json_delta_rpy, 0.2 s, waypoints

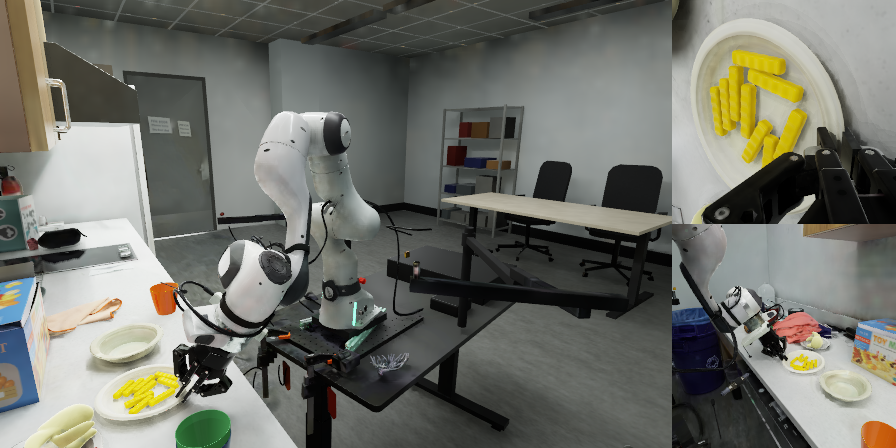R 586 121 213, 31 -49 -81, -43 69 -58, 11. Camera 869 803 707, -71 -67 -22, -69 73 0

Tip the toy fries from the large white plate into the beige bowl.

{"arm": {"position": {"x": -3.7, "y": 1.9, "z": 44.1}, "rotation": {"roll": 0.7, "pitch": 0.1, "yaw": -0.3}, "grip": 0.00}}
